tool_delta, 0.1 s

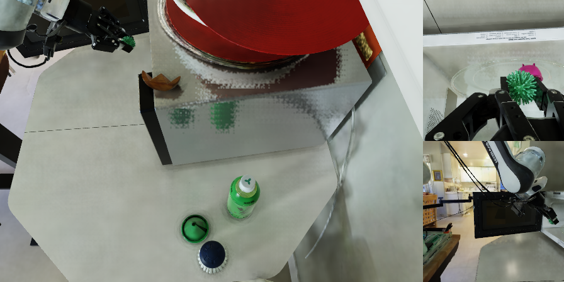R -231 567 590, 71 71 4, -6 0 100, 29. Camera 743, 0 89 45, 100 0 0

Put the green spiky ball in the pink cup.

R483520530492498493471
